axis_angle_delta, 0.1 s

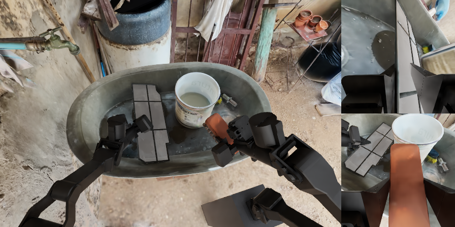R 241 -233 215, 68 21 -70, 29 -96 0, 50. L 443 24 68, 65 -53 -54, -11 -77 62, 20. Camera 74 3 767, 47 -15 -87, -30 -95 0

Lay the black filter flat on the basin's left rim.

right position: 0.0 0.0 0.0; rotation: -0.31 0.95 0.00 0.1; gripper: 1.6
left position: -0.1 -0.1 1.6; rotation: 0.77 0.64 0.06 0.9; gripper: 0.0
